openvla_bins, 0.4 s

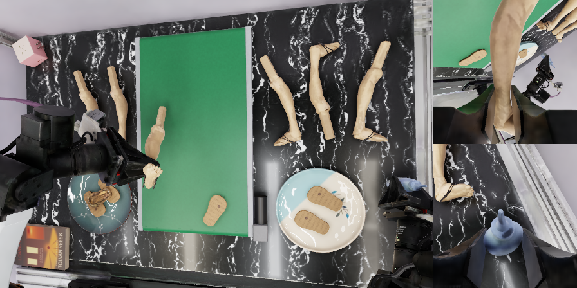R 418 88 577, 32 -89 32, 95 30 -11, 44. L -141 45 552, 69 -7 72, 49 -69 -53, 20. Camera 705, -20 1 -98

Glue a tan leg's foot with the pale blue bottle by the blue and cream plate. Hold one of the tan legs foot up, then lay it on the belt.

132 128 141 132 132 128 0 128 128 128 128 128 128 0
